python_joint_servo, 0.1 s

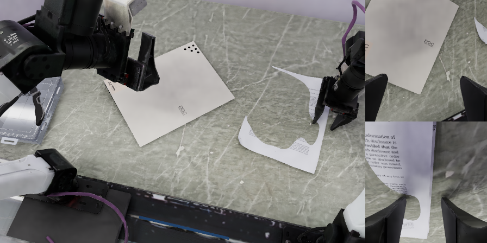R joints -1 119 80 -52 0 10, 340 -303 13, -1 1 -100, -18 -98 -1, 46. L joints -27 53 57 -42 4 -10, 233 166 240, 66 -41 -63, -39 -90 18, 90. Camera -111 -5 712, 46 10 -88, 22 -97 0
right.servo_j([-0.012, 2.085, 1.399, -0.902, -0.002, 0.170])
right.gripper.move(0.046)
left.servo_j([-0.473, 0.930, 0.988, -0.739, 0.065, -0.179])
left.gripper.move(0.090)

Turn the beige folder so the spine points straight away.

right.servo_j([-0.005, 2.084, 1.353, -0.856, 0.007, 0.175])
